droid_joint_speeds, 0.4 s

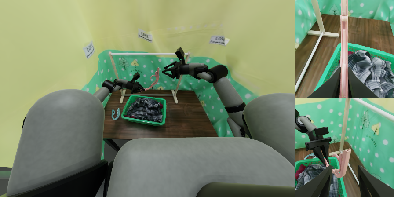R joints -10 40 2 -137 32 41 -45, 542 -56 429, 45 85 -27, 90 -43 13, 40. L joints -19 43 -18 -103 21 15 -67, 551 85 268, 10 -88 -45, -99 -12 1, 10. Torso joints 697. Base. Camera 63 58 677, 69 -1 -72, -1 -100 0

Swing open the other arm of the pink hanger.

[-0.42, 0.18, -0.17, 0.32, 0.14, -0.05, -0.50, 0.61, -0.02, 0.06, 0.01, 0.03, 0.03, -0.08, -0.21, 1.00, 0.000, 0.000, 0.000, 0.000]
